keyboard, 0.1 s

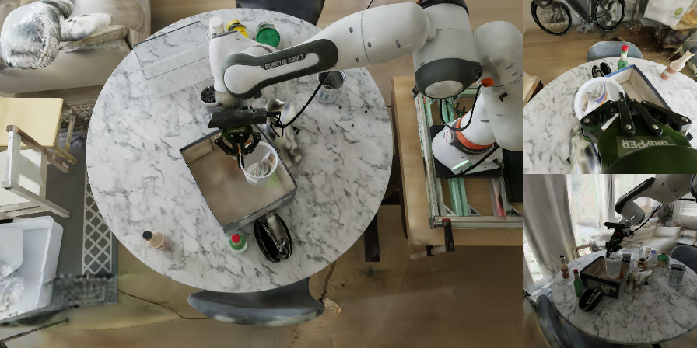R -56 1028 353, 10 70 -71, -99 7 -7, 6. Camera 1232, 0 95 30, 100 0 0

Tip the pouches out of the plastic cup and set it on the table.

> x6
